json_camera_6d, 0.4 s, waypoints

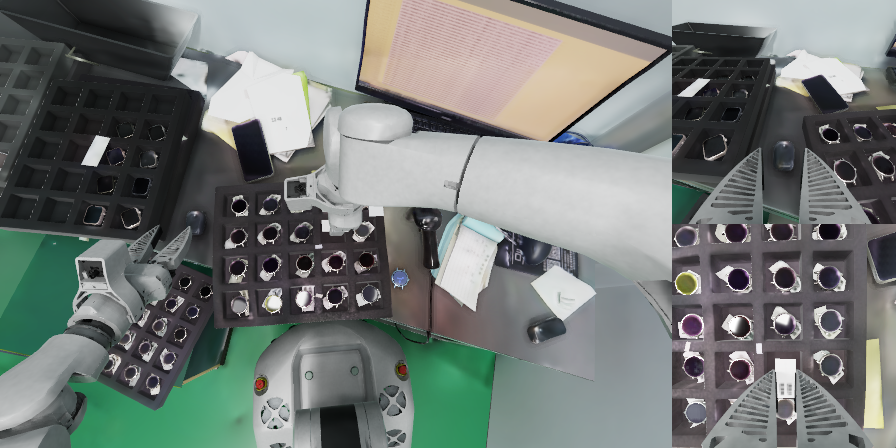R -5 0 652, -9 29 95, -5 -96 29, 23. L -340 19 606, -1 -54 84, 100 4 4, 52. Base. Head -16 52. Camera 705, 5 -30 -95
{"right": {"position": [-0.005, 0.000, 0.652], "rotation": [-0.994, 0.023, -0.103, -0.052, -0.957, 0.286], "gripper": 0.023}, "left": {"position": [-0.340, 0.019, 0.606], "rotation": [0.056, -0.838, -0.542, 0.998, 0.039, 0.042], "gripper": 0.052}, "base": [0.000, 0.000, 0.000], "head": [-0.287, 0.911]}

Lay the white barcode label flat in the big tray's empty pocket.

{"right": {"position": [-0.004, 0.003, 0.656], "rotation": [-0.995, 0.021, -0.101, -0.049, -0.956, 0.291], "gripper": 0.023}, "left": {"position": [-0.340, 0.019, 0.606], "rotation": [0.056, -0.838, -0.543, 0.998, 0.040, 0.042], "gripper": 0.054}, "base": [0.000, 0.000, 0.000], "head": [-0.287, 0.909]}
